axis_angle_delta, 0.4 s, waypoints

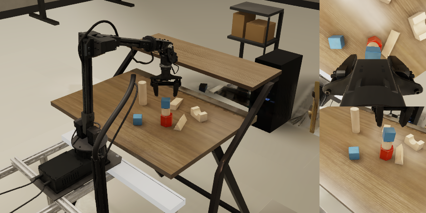R 304 -17 121, 1 1 -100, 69 -73 0, 50. Camera -511 -773 680, 63 61 -48, 69 -72 0

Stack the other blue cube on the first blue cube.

position: 0.0 0.0 -3.7; rotation: 0.00 0.04 -1.00 2.0; gripper: 5.1
